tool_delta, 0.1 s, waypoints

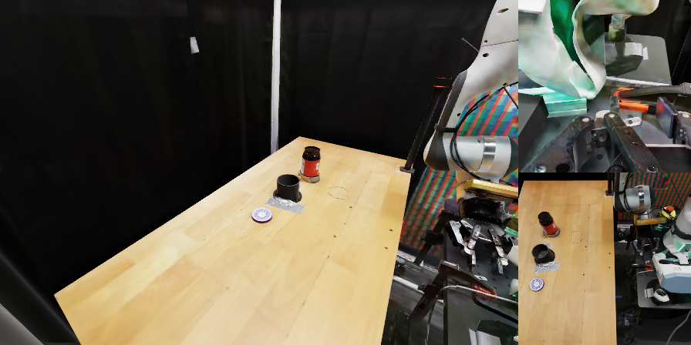R 516 430 311, -41 44 -80, -88 1 47, 41. Camera 460, 0 50 87, 100 0 0

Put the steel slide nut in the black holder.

R491497508500500499499
